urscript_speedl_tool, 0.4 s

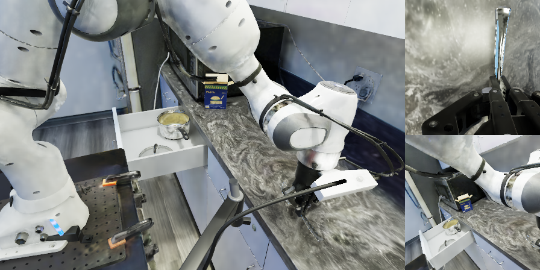R 260 535 461, -1 100 -2, -97 -1 -26, 8. Camera 582, 0 54 84, 100 0 0

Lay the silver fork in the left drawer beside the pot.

speedl(in_tool([-0.002, 0.001, 0.000, 0.00, 0.00, 0.00]), a=5)
rq_move(255)
